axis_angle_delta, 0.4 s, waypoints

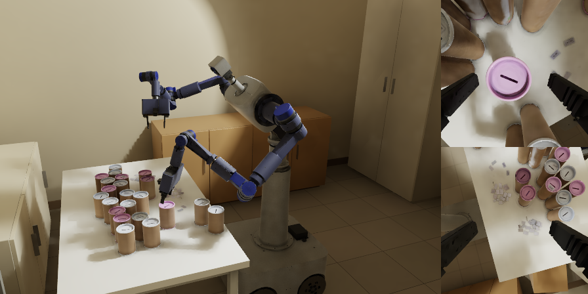R 636 -176 323, 11 40 -91, 97 -25 1, 81. L 696 329 144, 24 -16 -96, -56 -83 0, 81. Base. Camera 990 1879 949, -32 -89 -34, -94 34 0

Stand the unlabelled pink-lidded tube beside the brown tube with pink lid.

right position: 0.0 0.0 0.0; rotation: -0.03 -0.94 0.34 0.1; gripper: 8.2
left position: 0.1 0.8 -2.2; gripper: 8.2
base: 0.0 0.0 0.0
